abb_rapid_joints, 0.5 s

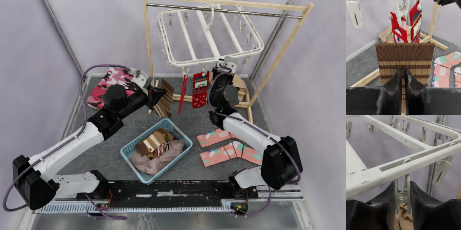R joints 28 78 55 58 46 -29, 398 -238 413, 85 -35 39, -39 -92 4, 18. L joints -40 65 58 10 10 0, 288 22 365, 63 -77 5, -77 -63 1, 2. Camera -193 1 891, 57 -2 -82, -1 -100 2
T_ROB_R: MoveAbsJ [28.4,78.1,55.3,57.6,46.1,-29.1], vmax, fine, tool0;
T_ROB_R: g_MoveTo 18.4;
T_ROB_L: MoveAbsJ [-39.8,64.9,57.7,10.5,10.3,-0.1], vmax, fine, tool0;
T_ROB_L: g_MoveTo 2.5;

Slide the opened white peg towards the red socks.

T_ROB_R: MoveAbsJ [27.9,76.2,54.0,55.6,43.5,-26.5], vmax, fine, tool0;
T_ROB_R: g_MoveTo 0.0;
T_ROB_L: g_MoveTo 0.4;
